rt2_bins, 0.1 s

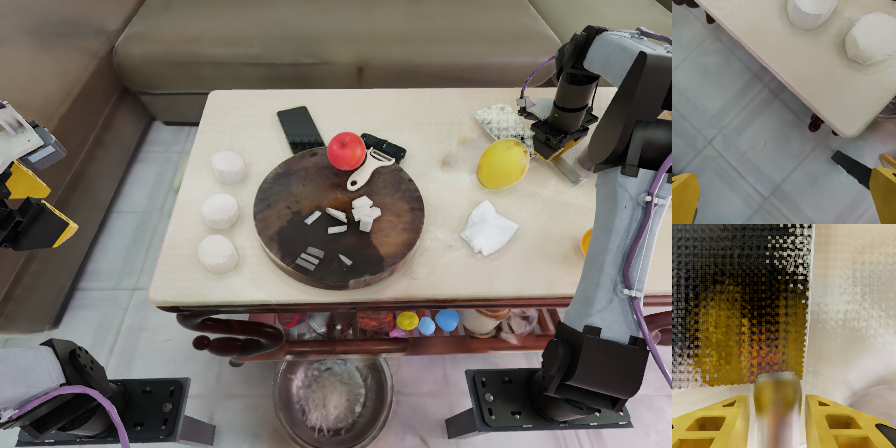R 475 -495 25, 1 -25 -97, 38 -89 24, 23. L 225 371 173, 34 -34 -88, -71 -70 0, 85. Camera -77 -4 549, 58 -2 -82, -3 -100 1

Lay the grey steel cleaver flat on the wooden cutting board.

0 127 129 135 126 128 132 255 128 128 128 128 128 128 20
